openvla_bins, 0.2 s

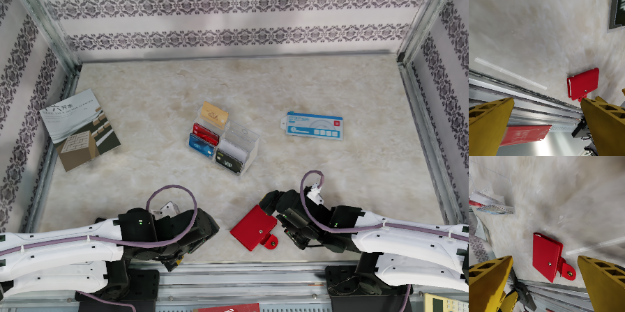R 111 155 916, -39 2 92, 66 70 26, 92. L -94 208 870, 30 23 92, 75 -65 -8, 92. Camera 942, -4 -49 -87

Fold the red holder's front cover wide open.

128 128 128 128 128 128 254 129 128 128 128 129 128 254
